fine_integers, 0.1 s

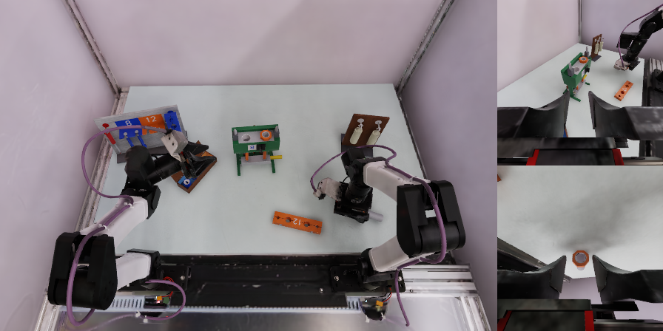R 204 -323 25, -2 -7 -100, 96 -29 0, 56. L 302 144 220, 54 -84 -1, -84 -54 0, 39. Camera -179 16 960, 51 2 -86, 1 -100 -1
20439,-32252,2477,24926,18436,-891,5601,30207,14415,22011,16217,-8865,16156,3864

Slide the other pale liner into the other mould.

20652,-32292,2393,24973,18312,-729,5602,30204,14415,22019,16215,-8866,16158,3788
